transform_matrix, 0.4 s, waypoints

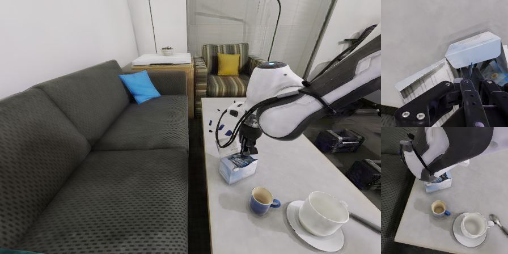R 692 188 87, 12 -3 -99, -98 13 -13, 10. Camera 282 464 511, 83 -13 -55, -17 -99 -2
matrix: -0.136 -0.983 0.124 0.692 -0.991 0.133 -0.031 0.188 0.014 -0.127 -0.992 0.087; gripper: 0.010

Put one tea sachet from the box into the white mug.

matrix: -0.139 -0.983 0.122 0.692 -0.990 0.137 -0.026 0.189 0.009 -0.124 -0.992 0.080
